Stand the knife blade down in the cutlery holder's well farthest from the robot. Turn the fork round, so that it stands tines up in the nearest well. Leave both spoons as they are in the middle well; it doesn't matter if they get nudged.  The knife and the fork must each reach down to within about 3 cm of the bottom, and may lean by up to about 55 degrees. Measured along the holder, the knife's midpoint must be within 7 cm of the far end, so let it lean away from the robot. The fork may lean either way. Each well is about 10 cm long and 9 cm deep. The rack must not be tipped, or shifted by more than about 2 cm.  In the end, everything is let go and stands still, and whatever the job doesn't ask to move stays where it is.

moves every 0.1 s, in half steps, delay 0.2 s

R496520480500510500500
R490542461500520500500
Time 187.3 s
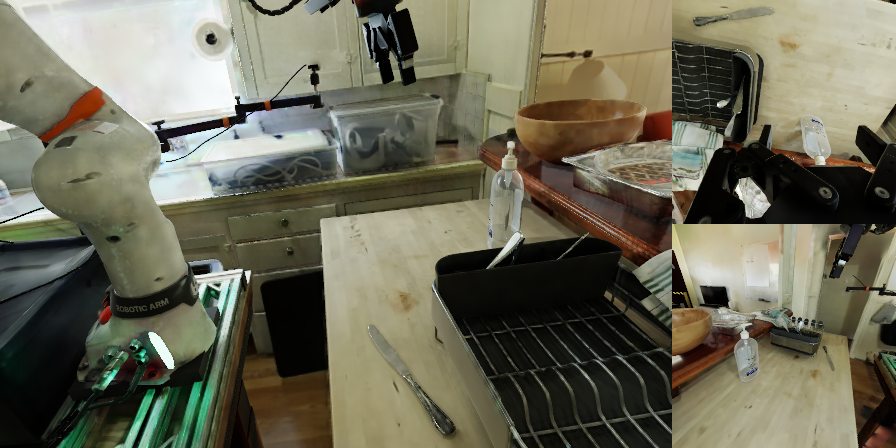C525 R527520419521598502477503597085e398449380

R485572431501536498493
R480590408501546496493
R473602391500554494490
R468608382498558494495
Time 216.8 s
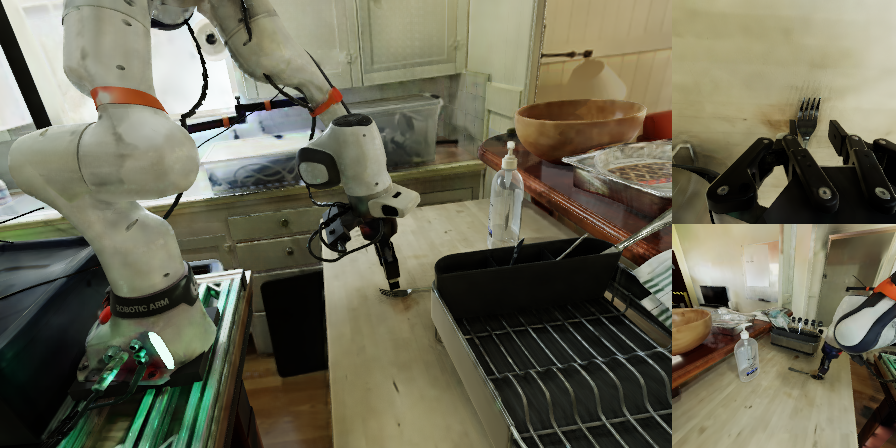C525 R519616418516599502491499600036e439467430

hold
hold
hold
hold
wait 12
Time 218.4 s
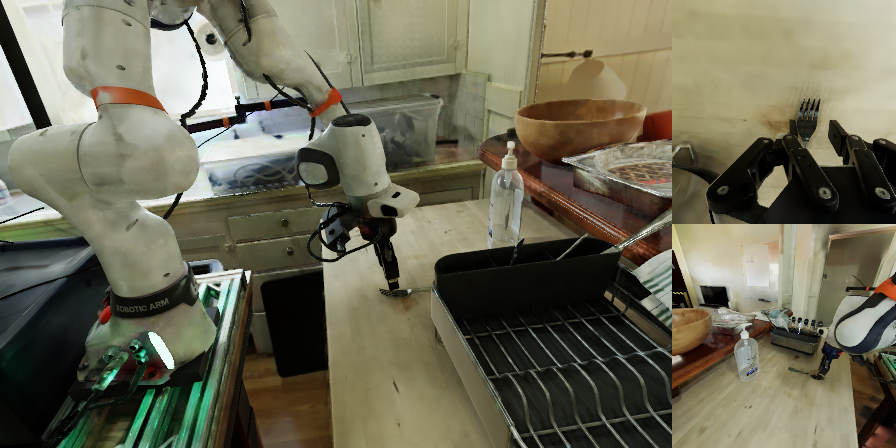C525 R519617418516599501491500600036e439467430

hold
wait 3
R498512501
R498524499
R498532499
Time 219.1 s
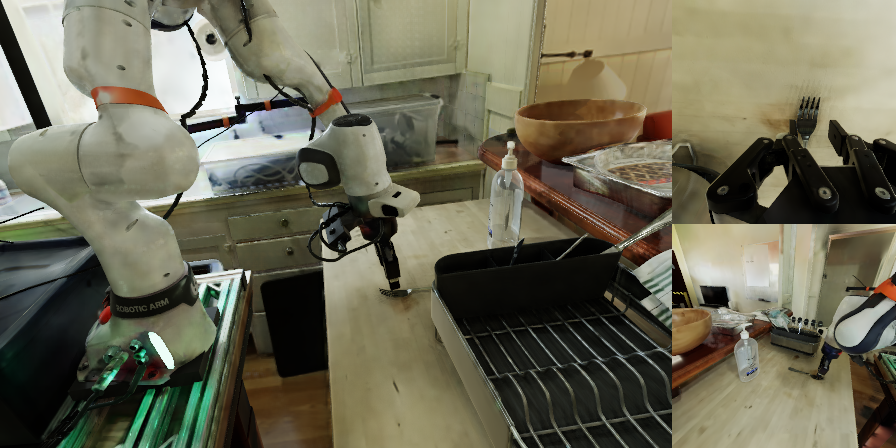C525 R520617418516599502491500600036e439467431

R501534496
R506528494
R507522496
R508516498
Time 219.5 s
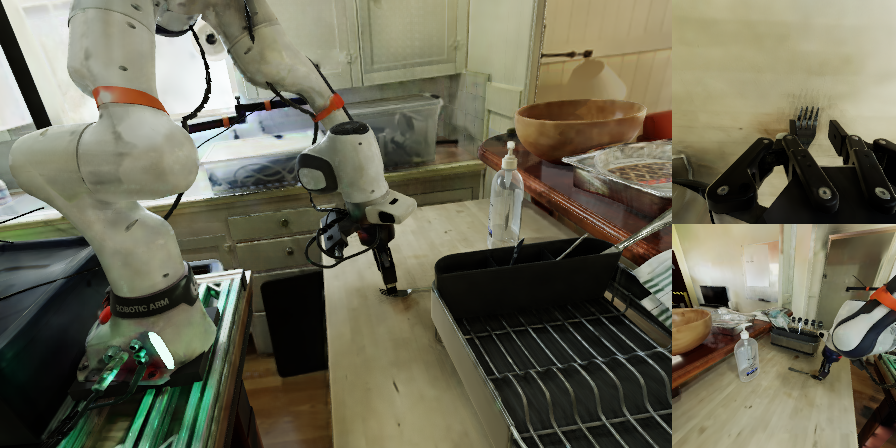C525 R519621418516599501492500600036e440470434

R506512498
R506508498
R506506498
R506504500
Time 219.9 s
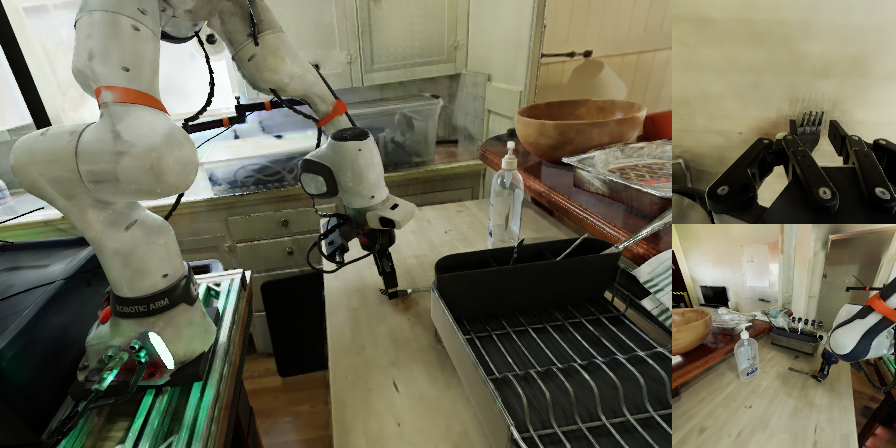C525 R519623418516599500492501600036e441472435

R504502501
hold
hold
hold
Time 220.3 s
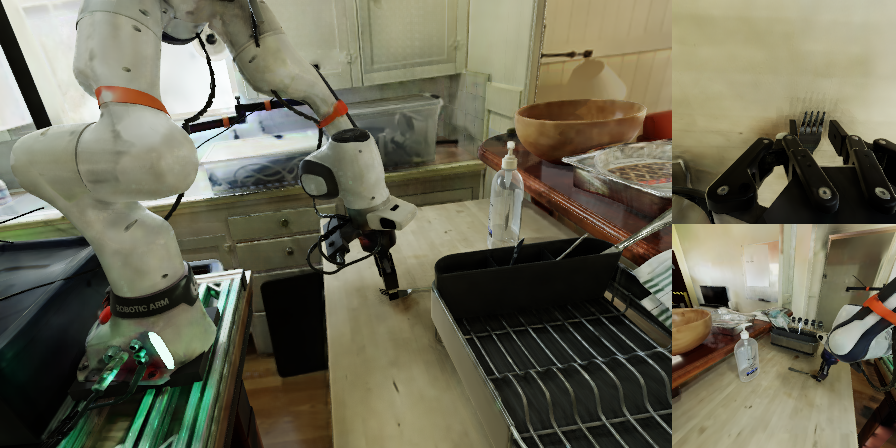C525 R519623418516599500492501600036e441472436

hold
hold
R497498505
R497498505
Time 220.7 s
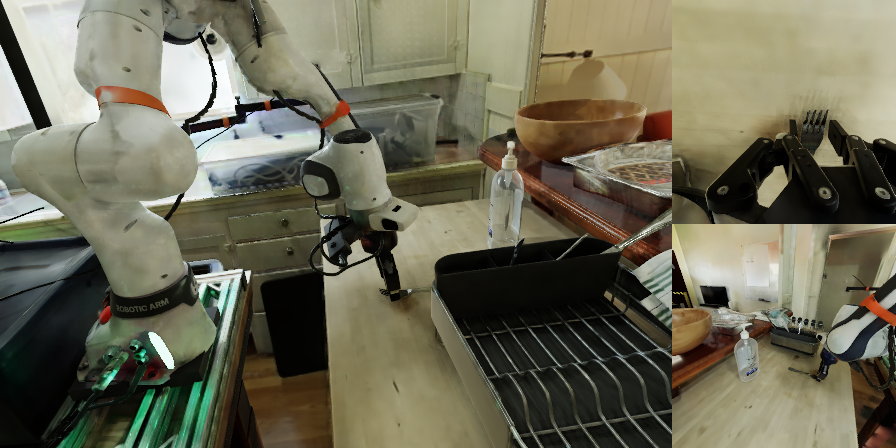C525 R520623417516599501491501600036e442472435

R497498503
R497498503
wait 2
R498498501500500500464
R498498501500500500464
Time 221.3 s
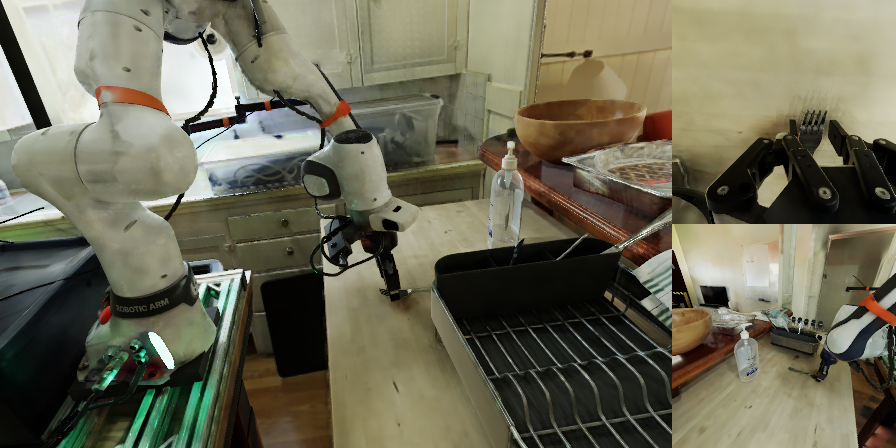C525 R520624418516599501491500600036e442472435

R498498501500500500467
R498498501500500500476
R498498501500500500476
R498498501500500500476
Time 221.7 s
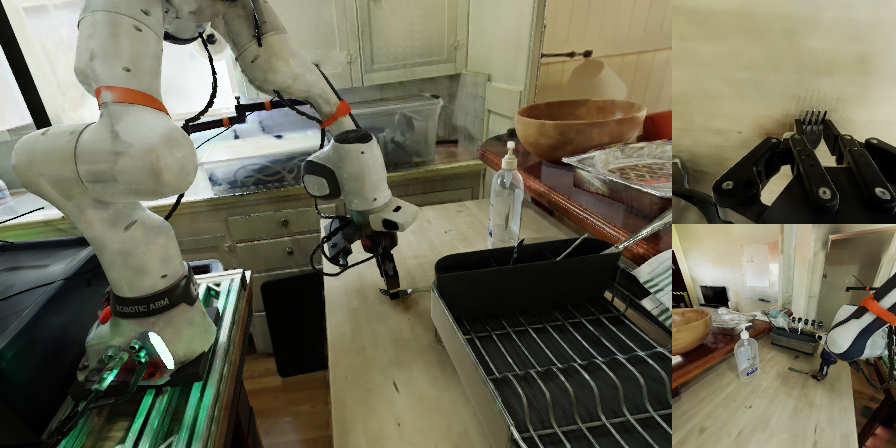C525 R520623418516599502491500600024e441471435

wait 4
R497470497
R497440497
R496394495499500504490
R495366497500502508490
R484390503503504510490
R473398502505504517490
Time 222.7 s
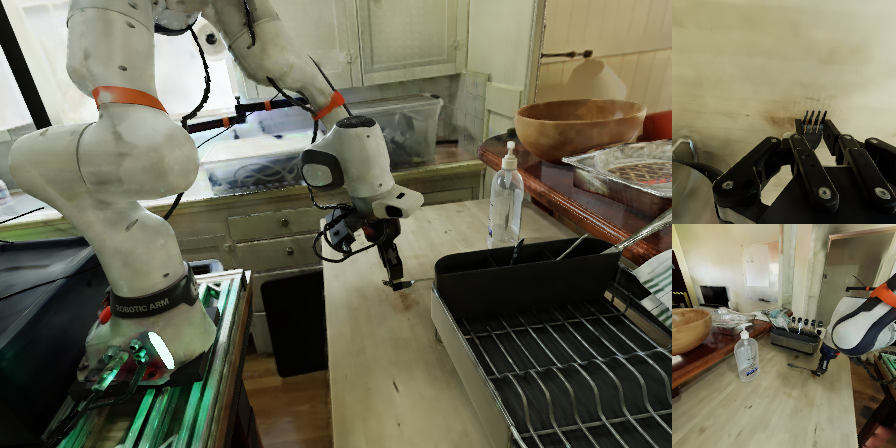C525 R523612416515599499489503599024e437466429

R471426494503504518490
R479400486498502526490
R484374476495500537490e436488488
R493346469489500547490
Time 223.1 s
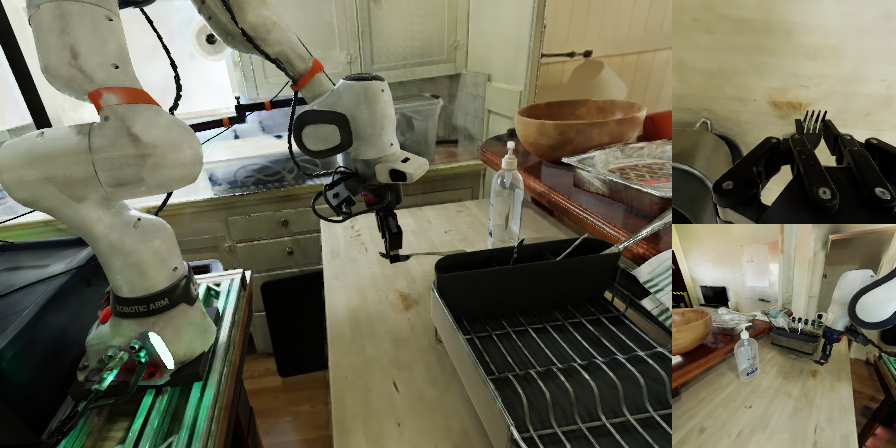C525 R519598416506600502489498599024e428457419

R505324461487500552490
R509316453482498556490
R510318445478498559490
R512324436479498561490
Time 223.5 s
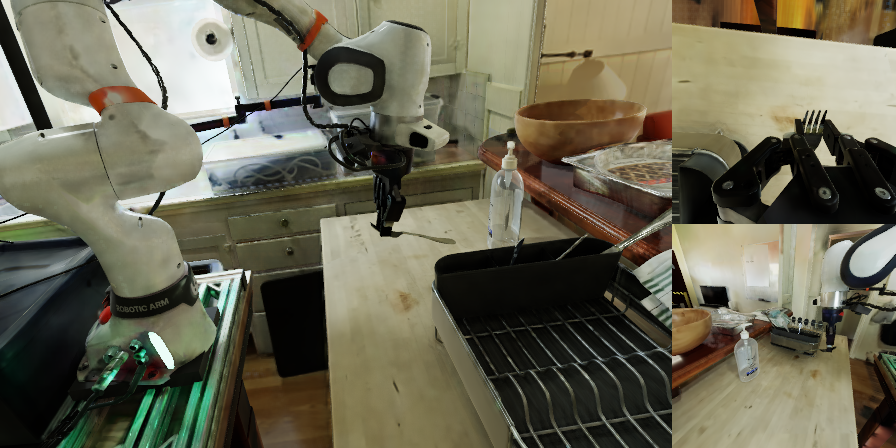C525 R515577413477597502486495599024e427454414

R521350426482500556490e612508457
R524388436486502542490e596514471
R528396420486502544490
R530420401484500545490
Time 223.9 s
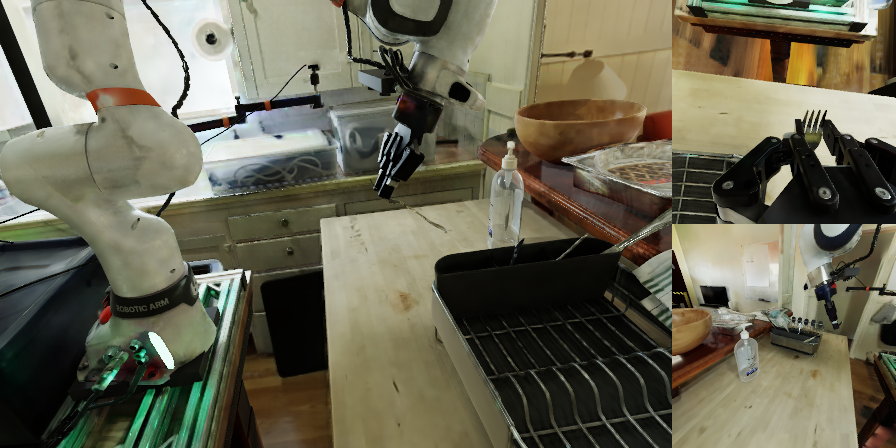C525 R516557403449586495485496599024e439455411

R540442379483496547490
R543474382481496539490
R540500398479494534490
R531508436478494524490
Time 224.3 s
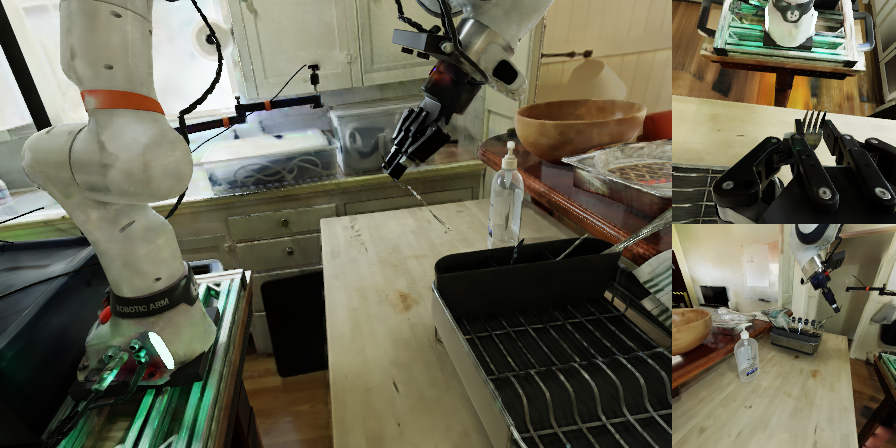C525 R519546389434575497487492599024e452460409

R523504466480494517490
R516496485483494512490
R512490492485496507490
R510488493487496506490
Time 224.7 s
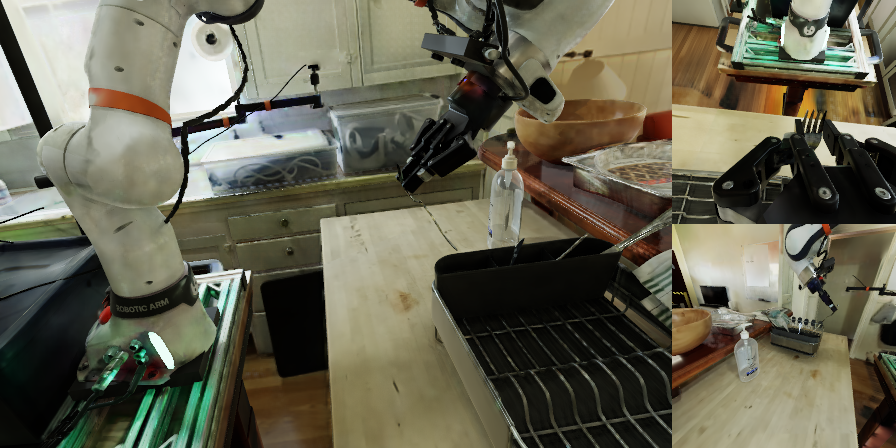C525 R521548382428569494486495599024e462467412

R509488489489498505490
R507492489489498505490
R506498492492500502490
R503502495
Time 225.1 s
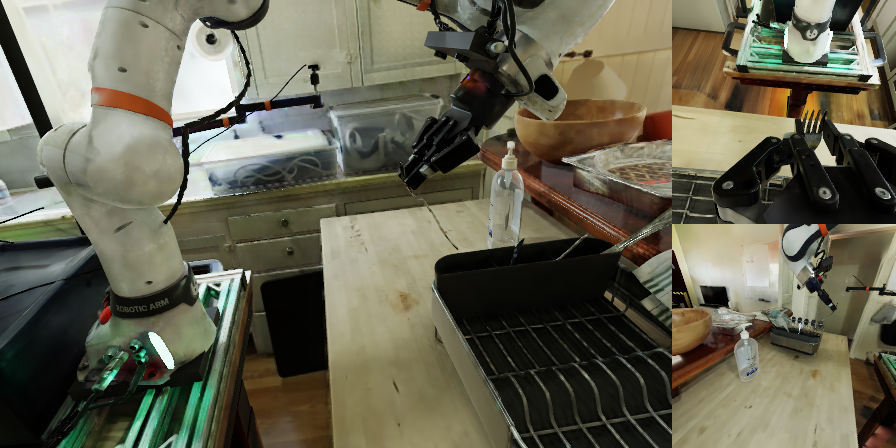C525 R522547381427568491485498599024e463469413

hold
Re500504506
Re499502504
hold
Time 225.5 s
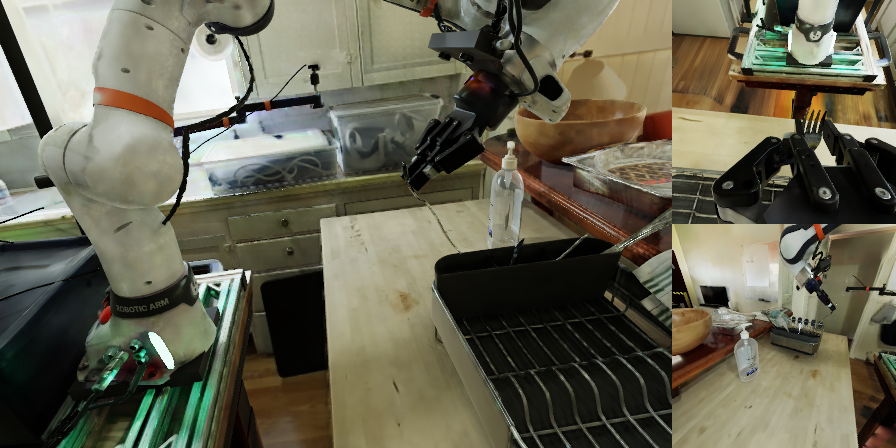C525 R523547381426567489485500599024e464470414

hold
hold
hold
R499500504
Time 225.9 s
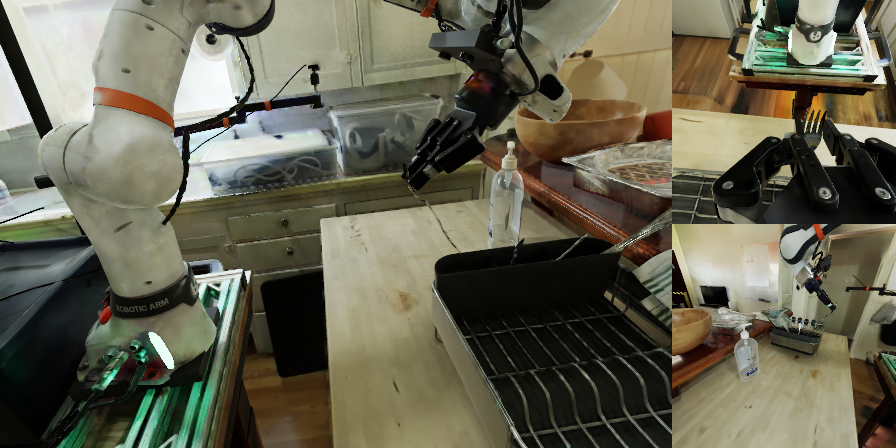C525 R523547380426567489485500599024e464470415

R498502507
R498504507
R499506504
R499506502
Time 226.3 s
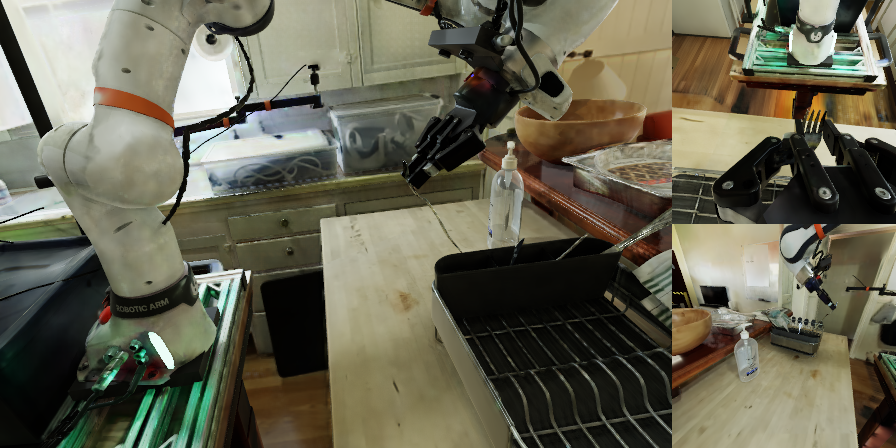C525 R523546380427567488485500599024e464470415

R498504501
hold
hold
hold
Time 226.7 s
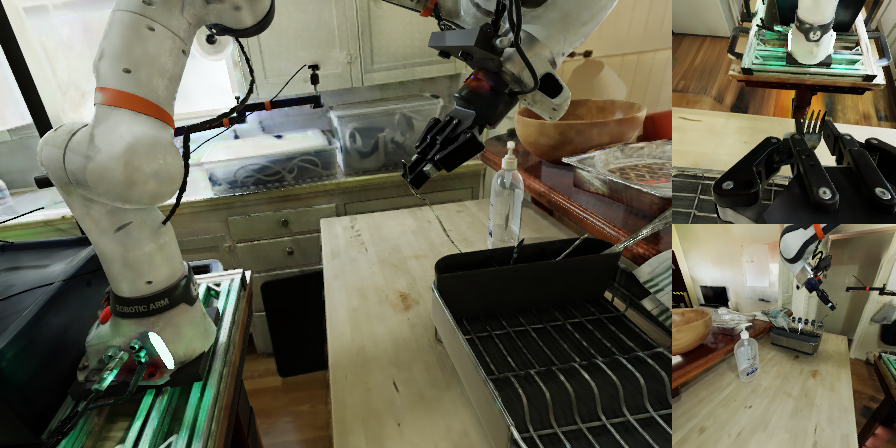C525 R523547381427567489485500599024e464471415

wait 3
R509526501
R517554501
R527580500499498496490
R534600496
R538606495498498494490
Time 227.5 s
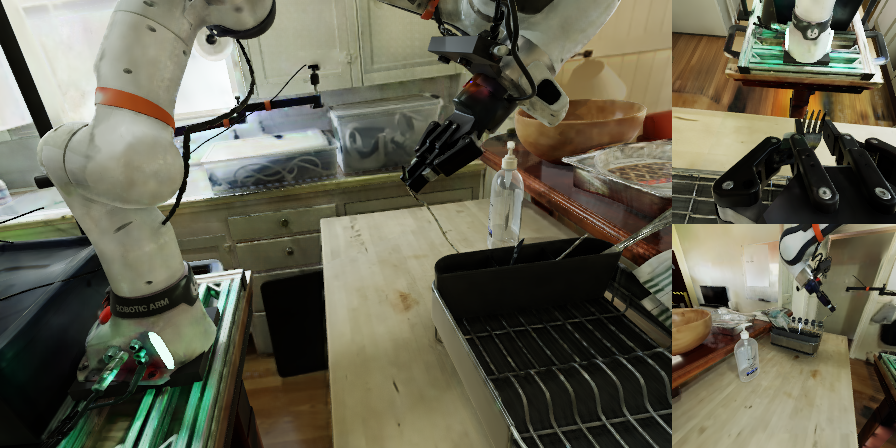C525 R524551382427568490486499599024e466473416

R538608495
R536596493
R534584494501498496490
R532564494
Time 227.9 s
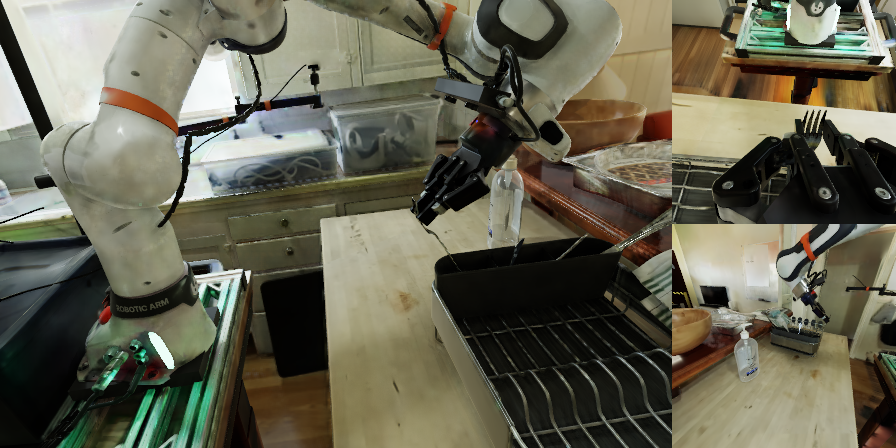C525 R527566382428569490485500599024e470478419

R530550495e523530506
R529536498e518524503
R527530498500498494490
R524520497
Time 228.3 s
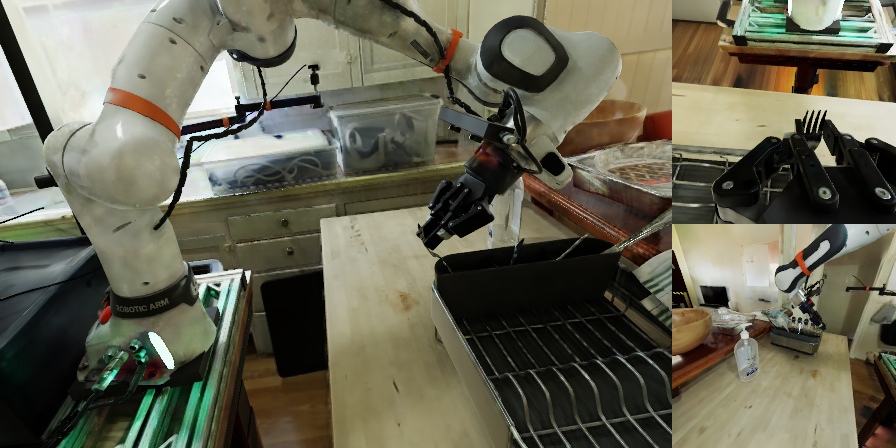C525 R529575382429569490485499599024e473483420

R522514497
R518510499499498496524
R518508499499498498524
R518508497499498498524
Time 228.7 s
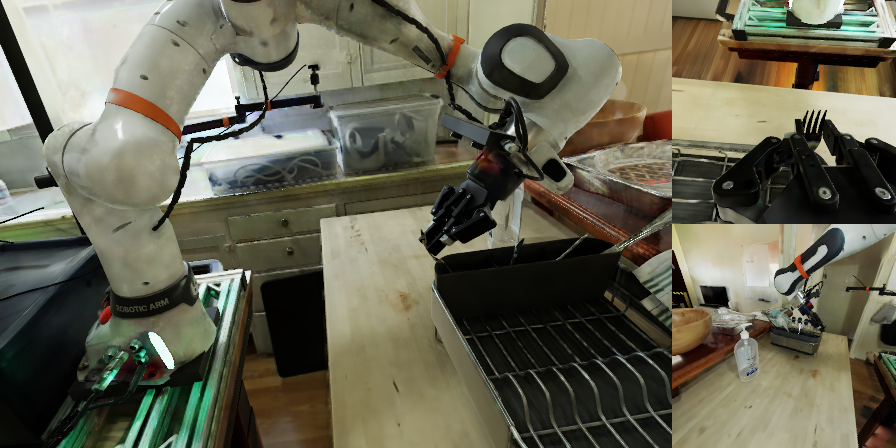C525 R530576382429570490485500599024e473484421

R518508497499498498517
R516508497499500498508
R510506499
R506504498
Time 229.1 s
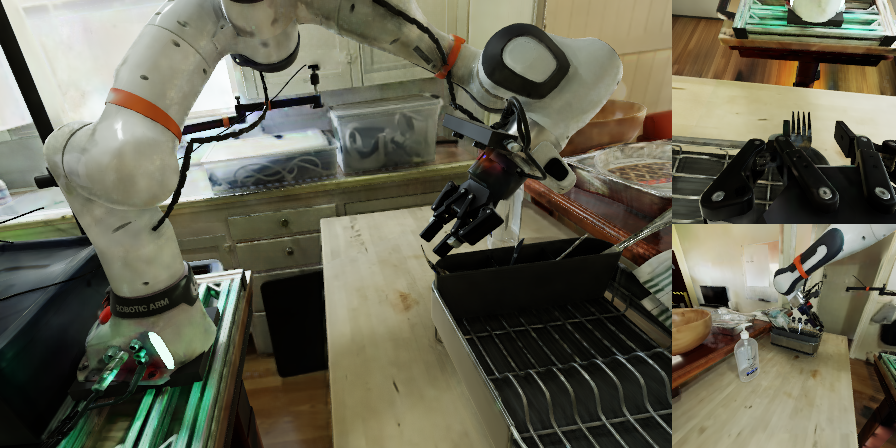C525 R531576382430570489485500599048e474484421

hold
hold
hold
hold
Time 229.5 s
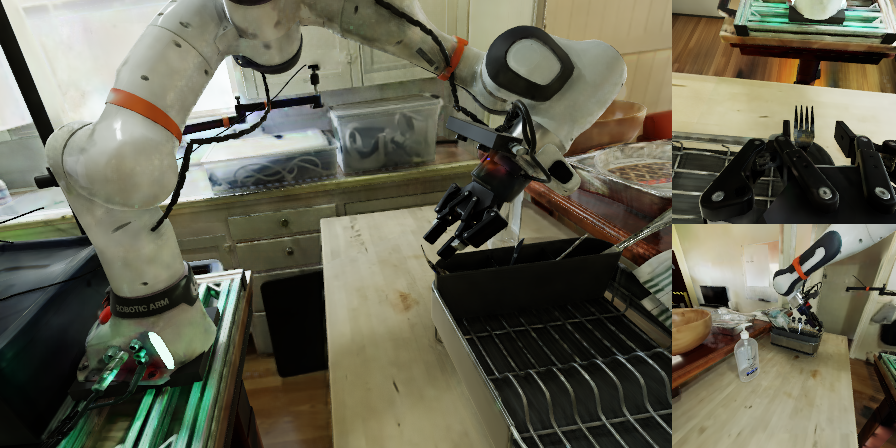C525 R532577381430570489485500599048e475485420

hold
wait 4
R512476505
R525452507
R532420515502502487500
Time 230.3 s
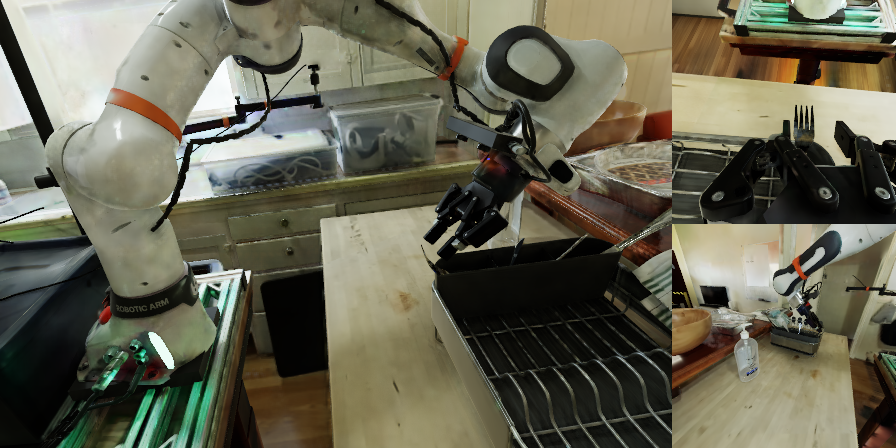C525 R532577381430571489485500599048e475484420

R532394522505504475500
R511390530507506460500
R493394540509508449500
R475412547513508441500
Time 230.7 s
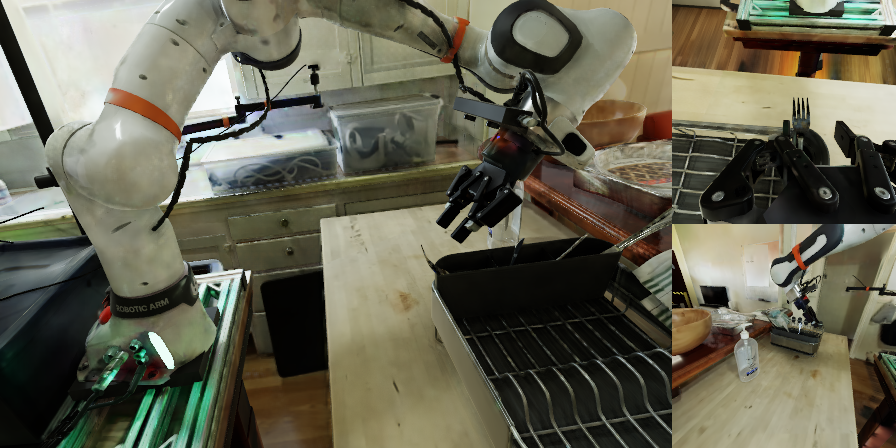C525 R539566383438578489485503599048e470479419

R459428550515508441500e311360464
R447448546517508447500e314378453
R445464540516506451500
R451484532514504462500
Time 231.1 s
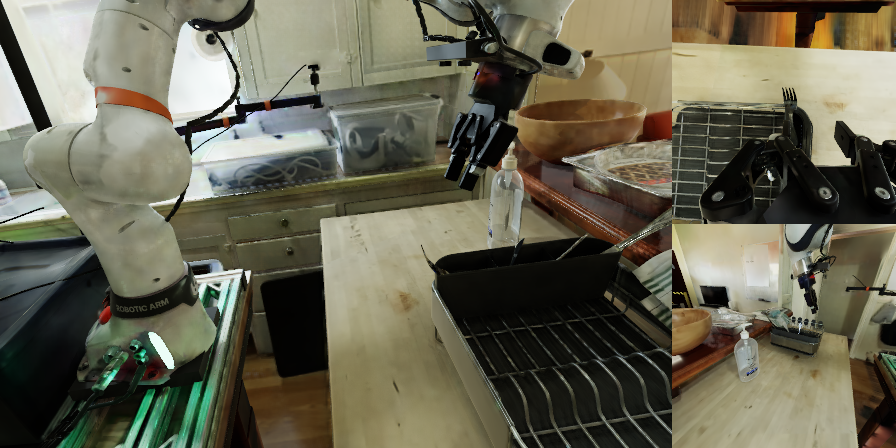C525 R542549389467594492491505599048e450464419

R459496523510502472500
R469510514507502483500
R478514503504500493500
R482516495
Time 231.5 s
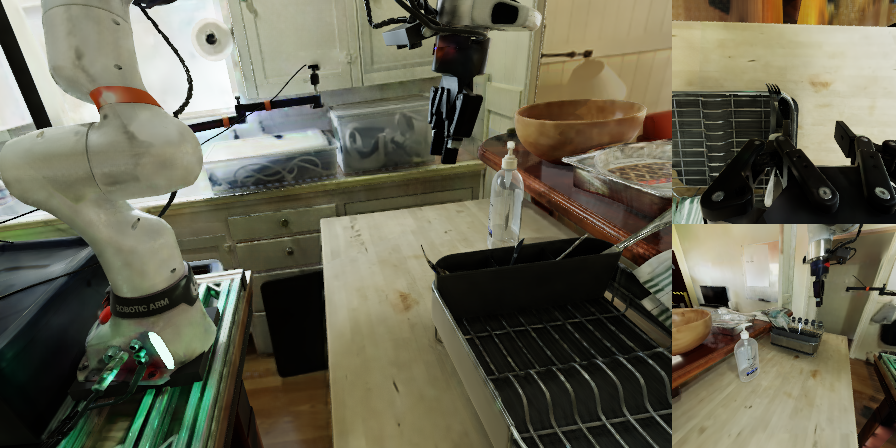C525 R537544394485599499493500600048e432456416

R485514492
R487512491
R488512493
R488510495
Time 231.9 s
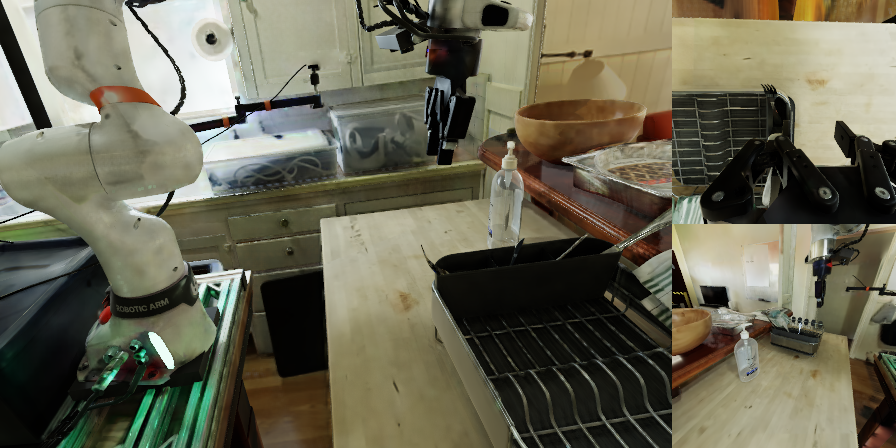C525 R536545394486599500494499600048e430455416

R491506497
R495502497
hold
hold
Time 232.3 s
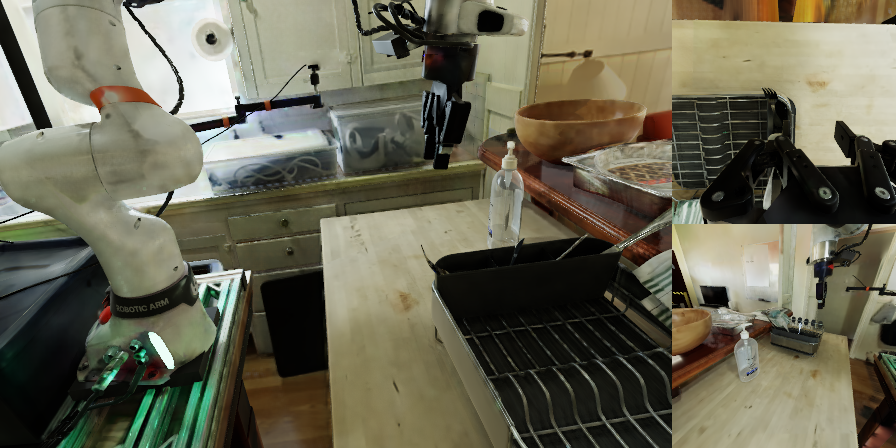C525 R535546393486599500494499600048e429456416

hold
hold
hold
hold
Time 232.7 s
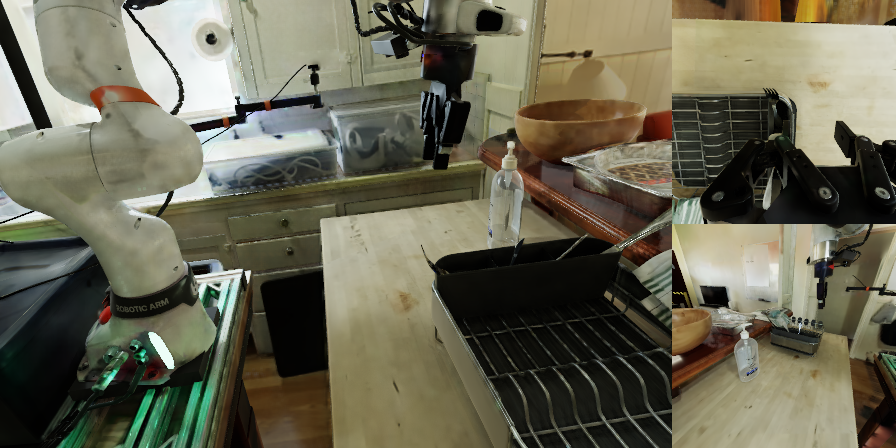C525 R535546393486599499493500600048e428456417

hold
hold
hold
hold
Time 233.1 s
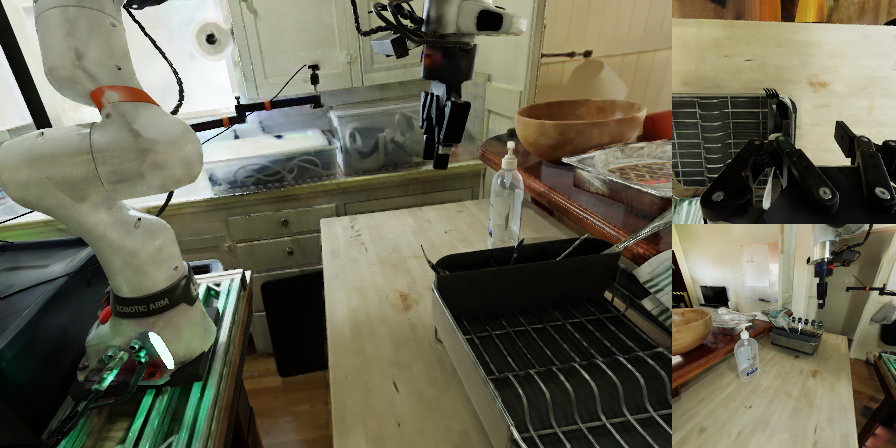C525 R535546393486599499493500600048e428456417

hold
hold
hold
hold
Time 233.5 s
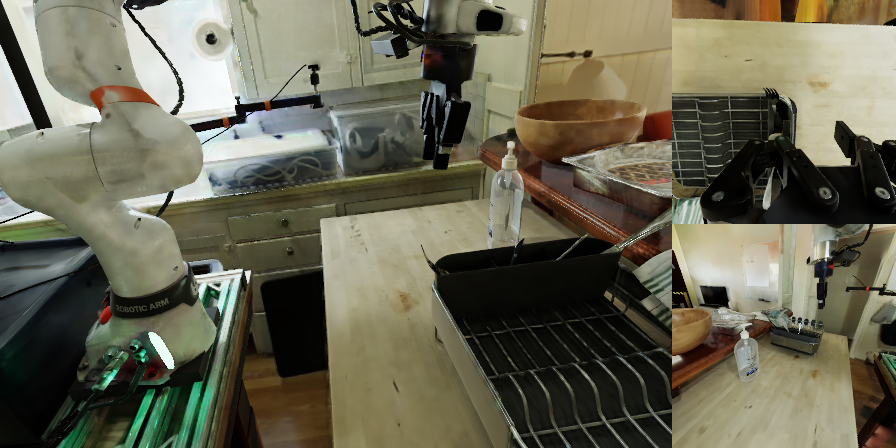C525 R535546393486599499493500600048e428456417

hold
hold
hold
hold
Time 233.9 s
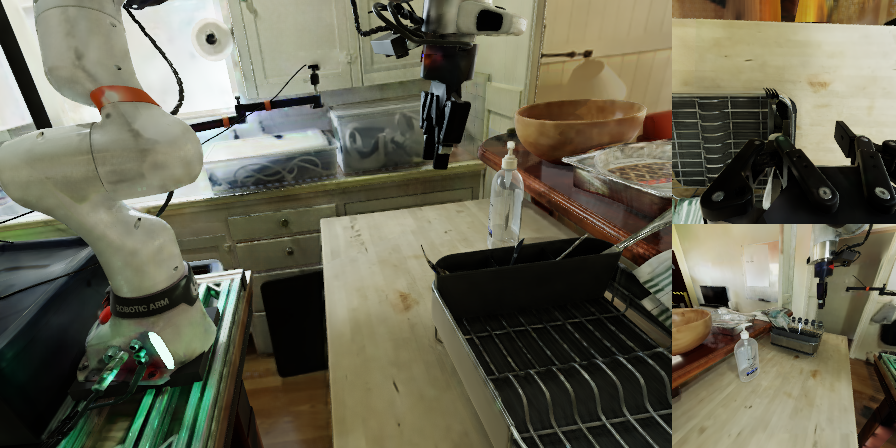C525 R535546393486599499493500600048e428456417

done
